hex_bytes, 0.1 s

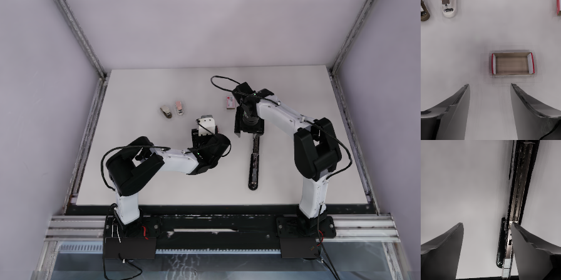R 120 870 510, 3 96 28, 100 0 -9, 52. L -58 889 514, -16 35 92, 99 5 16, 45. Camera 957, -3 87 49, 100 3 0

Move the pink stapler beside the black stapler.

7A57C97B18007E680469880A7C88598117FB7FC7B7
